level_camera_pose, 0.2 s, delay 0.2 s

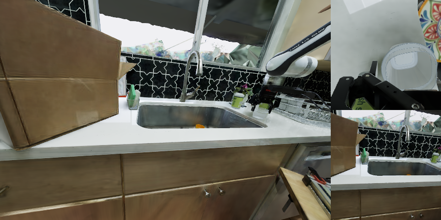R 632 171 627, 0 100 0, -98 0 20, 88. Camera 212, 3 33 94, 100 -10 0
R658543407500600500402500520088

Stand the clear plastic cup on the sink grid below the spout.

R658542406500600500402500520088
